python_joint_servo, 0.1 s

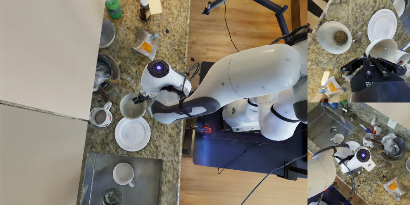R joints 3 3 -5 -146 22 157 28, 495 -7 284, 18 14 -97, 76 61 22, 9. Camera 431 149 1181, 1 -16 -99, -99 -10 0
arm.servo_j([0.053, 0.051, -0.086, -2.549, 0.380, 2.747, 0.495])
arm.gripper.move(0.009)

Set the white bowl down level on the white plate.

arm.servo_j([0.102, 0.028, -0.045, -2.544, 0.329, 2.721, 0.583])
arm.gripper.move(0.000)
